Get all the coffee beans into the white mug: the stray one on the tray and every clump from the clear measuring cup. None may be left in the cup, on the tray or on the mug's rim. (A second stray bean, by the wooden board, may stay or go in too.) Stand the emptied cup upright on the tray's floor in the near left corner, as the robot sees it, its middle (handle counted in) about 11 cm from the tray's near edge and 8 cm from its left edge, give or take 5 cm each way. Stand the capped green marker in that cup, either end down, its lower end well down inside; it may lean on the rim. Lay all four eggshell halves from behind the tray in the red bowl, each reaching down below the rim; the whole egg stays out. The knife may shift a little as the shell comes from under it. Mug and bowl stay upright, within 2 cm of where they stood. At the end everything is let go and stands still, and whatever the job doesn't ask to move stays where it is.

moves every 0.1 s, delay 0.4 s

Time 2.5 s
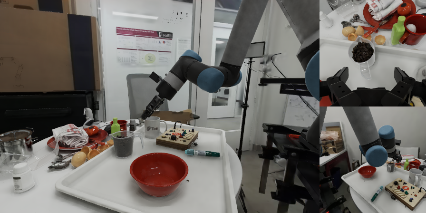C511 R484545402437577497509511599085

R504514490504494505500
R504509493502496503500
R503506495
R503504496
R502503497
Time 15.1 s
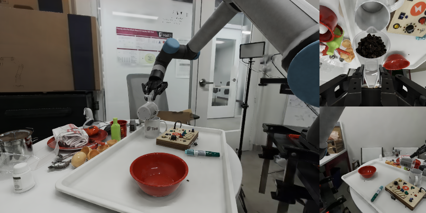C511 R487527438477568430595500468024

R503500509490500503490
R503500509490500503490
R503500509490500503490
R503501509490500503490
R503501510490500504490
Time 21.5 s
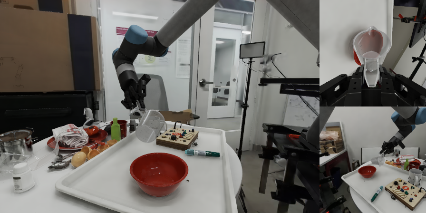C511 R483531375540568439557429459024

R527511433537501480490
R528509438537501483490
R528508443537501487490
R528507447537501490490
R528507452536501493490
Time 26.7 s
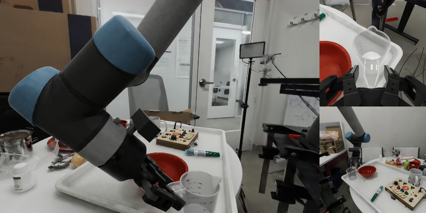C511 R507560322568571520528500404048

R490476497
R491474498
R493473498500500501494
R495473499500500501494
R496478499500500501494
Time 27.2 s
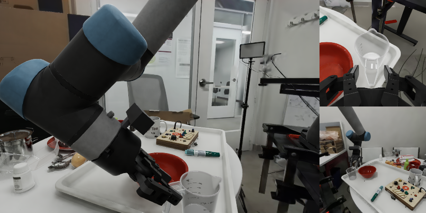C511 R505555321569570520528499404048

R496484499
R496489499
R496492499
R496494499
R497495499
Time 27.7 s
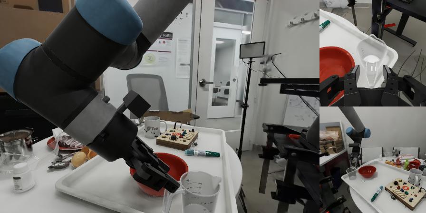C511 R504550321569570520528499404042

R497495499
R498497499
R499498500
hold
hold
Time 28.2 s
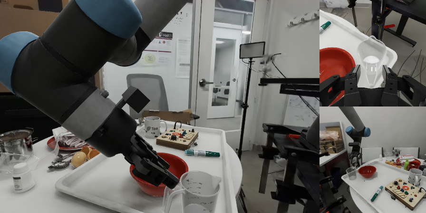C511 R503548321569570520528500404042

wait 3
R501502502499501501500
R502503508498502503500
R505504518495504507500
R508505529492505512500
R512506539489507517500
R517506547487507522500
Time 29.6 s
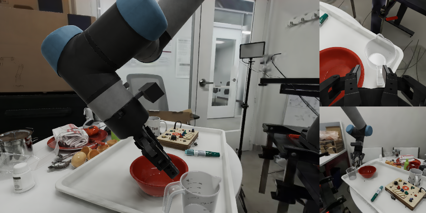C511 R507549333554584506522493403042

R537494545498503532500
R536492538501502530500
R533492531503501526500
R529492524504501521500
R522494516503501515500
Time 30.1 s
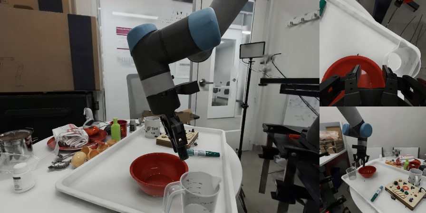C511 R515549348526597497518492402042

R515496510502500510500
R509498505501500506500
R505499502
R503500501
R502500500
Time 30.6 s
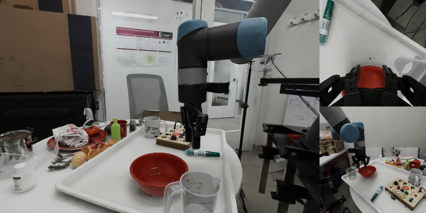C511 R524547356502600499518499402042

hold
hold
hold
hold
hold
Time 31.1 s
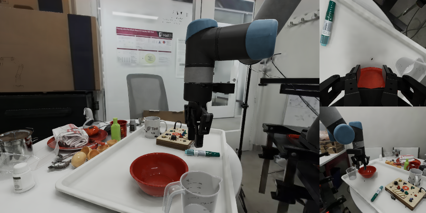C511 R524547356499600500519500402042

R500506500
R500511500
R499517500
R500520499
R500522499
R500523499
R500524499
R500524499
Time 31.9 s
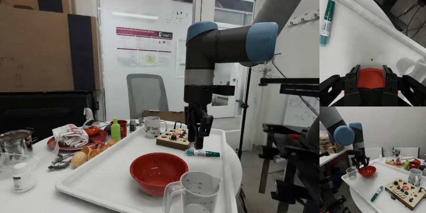C511 R524550356499600500519500402042

R500524498
R500524498
R500525498
R500525498
R500525498
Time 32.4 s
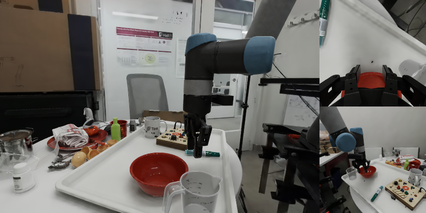C511 R524556356499600500518500402042

R500524498
R501524498
R501524498
R501524499
R500524499
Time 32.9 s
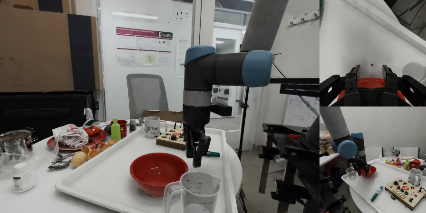C511 R524563356499600500518500402042

R500524499
R499523499500501499500
R498520499
R497517499
R497513499
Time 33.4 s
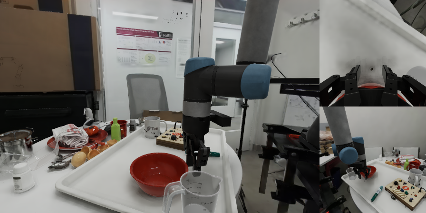C511 R524569356499600500518500402042

R496510499
R495507499
R495505499
R495503500500500500460
R497502500500500500460
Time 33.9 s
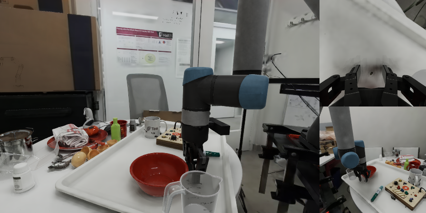C511 R524575356500600499517499402042

R498502500500499500460
R499502499
R499502499500499500467
R499501499500500500482
R499500499500500500495
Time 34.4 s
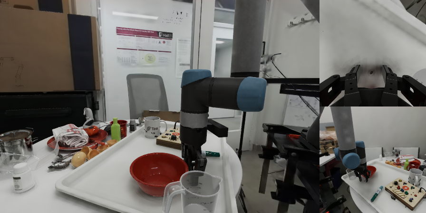C511 R523575356500600500517500402033

R500498499500500500495
R503495500500500500495
R506492501
R507487502
R507483502
R506480502
R505478501
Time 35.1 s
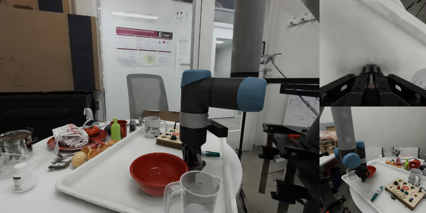C511 R523575355500600500518500402005

R503476501
R502476501
R502475501
R502475500
R502475500
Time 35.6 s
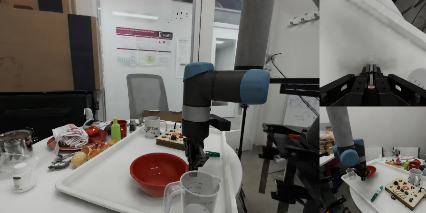C511 R524569356500600500518500402005

R501475500
R501475500
R501475500
R501481501
R500487501
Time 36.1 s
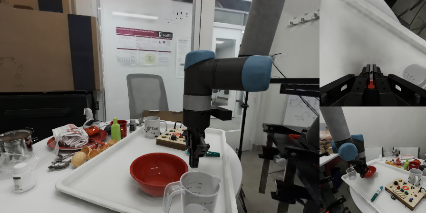C511 R524562356500600500518500402005

R500492501
R500495501
R499497501
R499498501
R499498501
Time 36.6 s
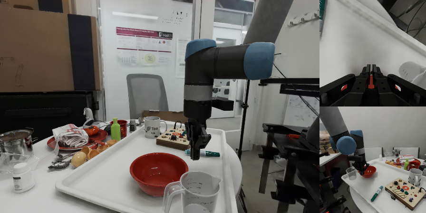C511 R525557356500600499518499402005

hold
hold
hold
hold
hold
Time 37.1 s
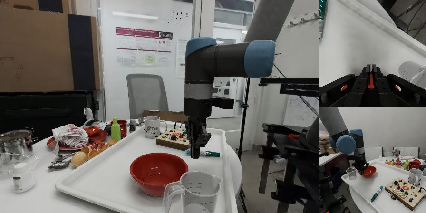C511 R525556356500600500518500402005

R496500506
R485499521500497500496
R468498544500493500496
R451496571500488500496
R437494600500484500496
R430491625500481499496
R445493603500484499496
R447490617500483499496
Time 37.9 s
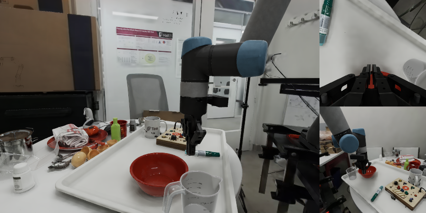C511 R518555365500600500523500403005

R452488628500482499496
R464491604500485499496
R468489615500484500496
R475488618499483500496
R481487620499483500496
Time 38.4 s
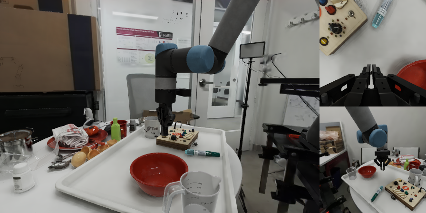C511 R501552396500600500538500407005

R487487611499484499496
R493490587499488499496
R497495557500492499496
R499498533500495499496
R500501516
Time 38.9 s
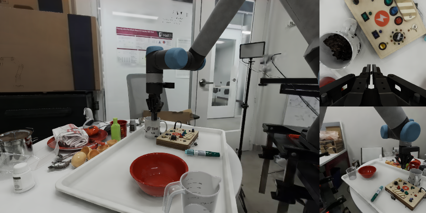C511 R492548432499600500553500415005

R501503507
R501504503
R501504501
R501504500
R500503499
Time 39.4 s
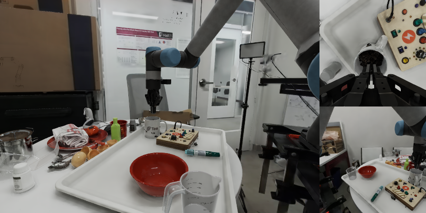C511 R491545447500600500559500419004

R500502499
hold
hold
hold
hold
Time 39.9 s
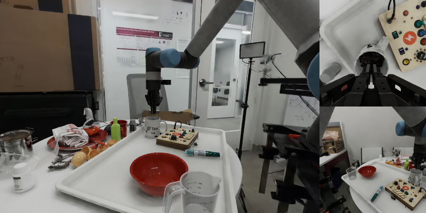C511 R491546447501600500559500420004

R500504500
R500509500
R500513500
R500517499
R500519499
R501520499
R501519499
R501518499
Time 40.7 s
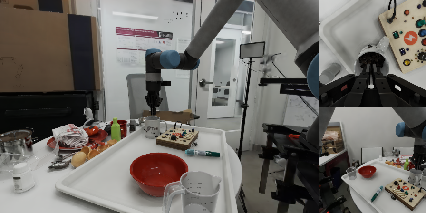C511 R491549447500600500559500419004

R501514498499500500514
R501510498499500500510
R501506498499500500510
R502504498500500500510
R501496499500500500505
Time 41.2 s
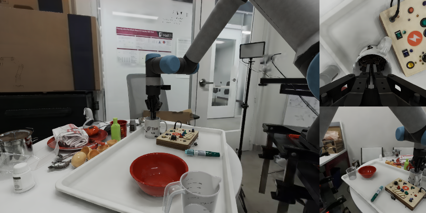C511 R491554447500600500559500419004

R501490499
R501484500
R500478500
R500474501
R500472501
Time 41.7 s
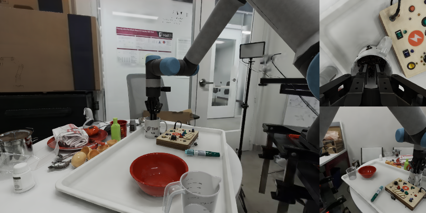C511 R491555447501600500559499419014

R499477502
R499482502
R499487503
R499490503
R499492503
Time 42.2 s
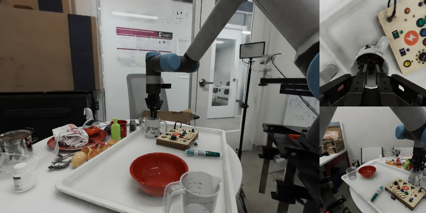C511 R492550446501600499559499419014

R499493502
R499495502
R499497501
hold
hold
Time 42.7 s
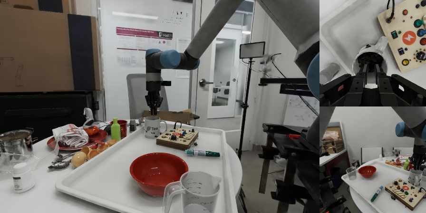C511 R492547446501600499559499420014

hold
hold
hold
hold
hold
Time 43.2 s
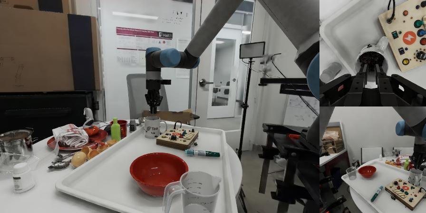C511 R491546447500600500560500420014

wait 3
R492501497499498500500
R471500491498490498500
R441497479497480496500
R409494463496468494500
R384491443495459492500
R403492450495465494500
R398491435495462493500
R402490426495462493500
R407490421495463492500
R424491430496469493500
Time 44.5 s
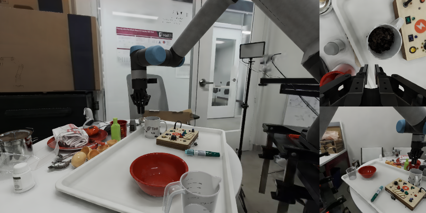C511 R466544437506600497581493441014

R449494449497478495500
R470497467498486497500
R485499482499493499500
R493500491499496499500
R497501495
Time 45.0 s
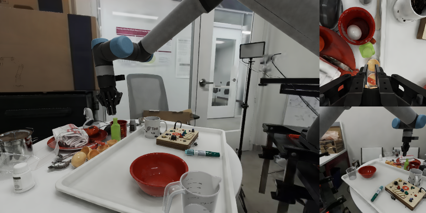C511 R442541418514599496594486470014

R498501497
R499501498
hold
hold
hold
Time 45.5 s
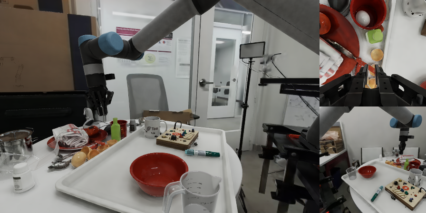C511 R438541414515599496596484477014

hold
R501506501
R502512500
R503517500
R504521500
R505524500
R506525500
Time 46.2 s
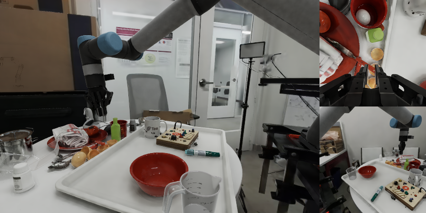C511 R438542414516599496596484477014

R506526500
R506526500
R506526500
R506526500
R506526501
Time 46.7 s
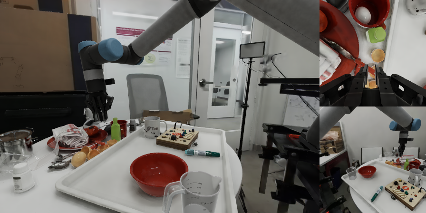C511 R439548413516599496596484477014

R506526501
R506526501
R506526501
R506526500
R507526500
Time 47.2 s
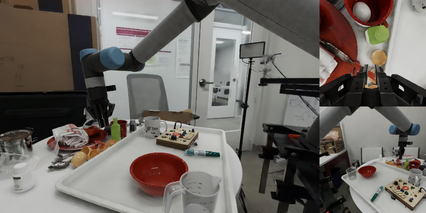C511 R440556413515599496596484477014

R507526500
R507526501
R506525501
R506524501
R506522501
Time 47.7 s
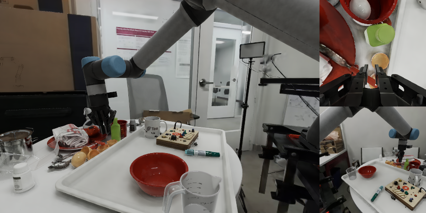C511 R441563413515599496596484477014

R506520501
R505515501500501500486
R504510501500501500486
R503506501500501500486
R503504502
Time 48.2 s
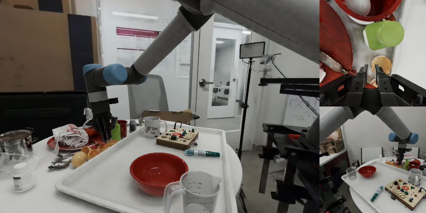C511 R442569413515599496596484477014

R502503502500500500493
R502503502500500500495
R501497502500500499495
R500491502500500499495
R499486502
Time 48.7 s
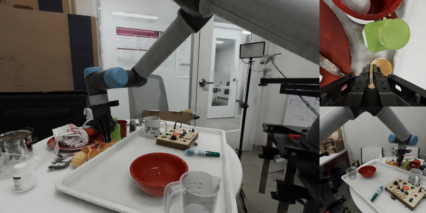C511 R442571413515599496596484477005

R498481502
R497476502
R497472502
R497470502
R497469502
R497475502
